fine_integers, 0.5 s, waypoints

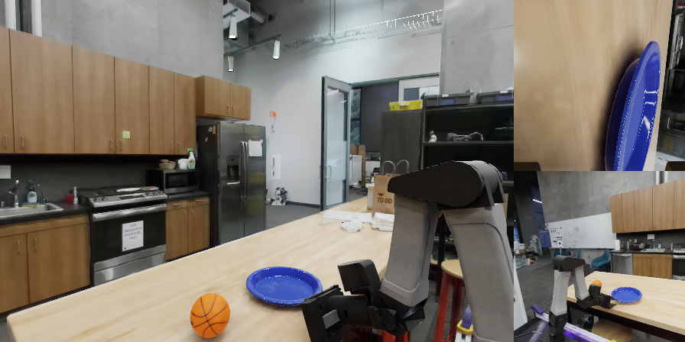R 365 -151 22, 87 -22 -44, 43 -10 90, 28. Camera 84 473 406, 61 -79 -7, -79 -62 2
36528,-15077,2154,16689,13134,8100,2755

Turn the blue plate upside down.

38169,-15685,1463,16991,12909,8108,2856
